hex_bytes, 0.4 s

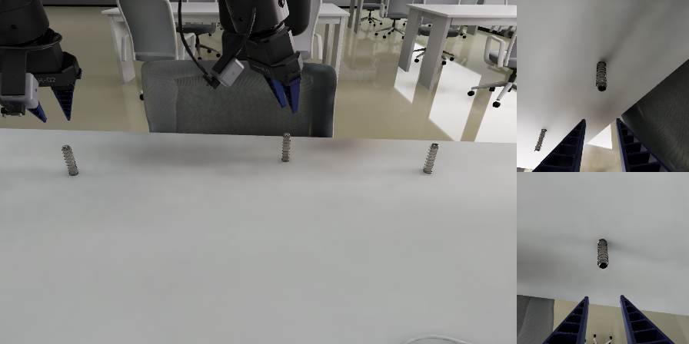R -347 215 553, -8 95 30, -97 0 -24, 36. L 55 215 611, 27 95 15, -48 0 87, 36. Camera 332, 0 51 86, 100 0 0

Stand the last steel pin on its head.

done
